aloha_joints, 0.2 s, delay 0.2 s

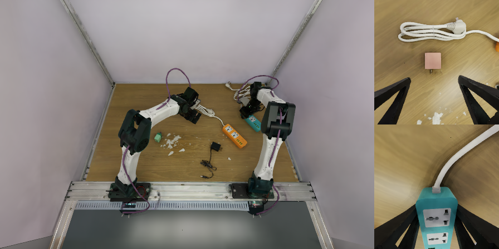R joints -7 131 102 -56 0 -39, 457 -361 16, 10 -2 -100, 53 -84 6, 50. L joints -37 122 97 -40 -1 -1, 411 2 78, 35 -24 -91, -58 -82 0, 86. Camera -114 17 849, 51 0 -86, 1 -100 0
[-0.651, 2.131, 1.700, -0.703, -0.017, -0.020, 1.00, -0.123, 2.285, 1.786, -0.976, 0.002, -0.684, 0.58]

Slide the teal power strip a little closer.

[-0.651, 2.140, 1.707, -0.709, -0.018, -0.018, 1.00, -0.120, 2.275, 1.790, -0.980, 0.002, -0.681, 0.46]
